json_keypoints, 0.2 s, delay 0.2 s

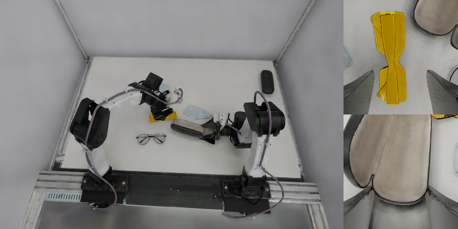R 263 -124 17, 12 99 -12, 99 -12 0, 60. L 329 66 75, 13 -53 -84, -98 -20 -3, 63. Camera -182 -12 960, 49 4 -87, 5 -100 -2
{"right": {"points": [248.8, -242.2, 30.6, 223.5, -119.0, 16.7, 303.3, -128.8, 16.7]}, "left": {"points": [314.0, 130.0, 175.3, 288.7, 58.1, 73.7, 370.1, 74.3, 75.9]}}

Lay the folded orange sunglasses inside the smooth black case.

{"right": {"points": [248.9, -242.2, 30.6, 226.4, -119.3, 16.7, 300.8, -128.6, 16.7]}, "left": {"points": [327.9, 131.0, 173.7, 301.1, 57.3, 74.1, 381.1, 74.7, 73.3]}}
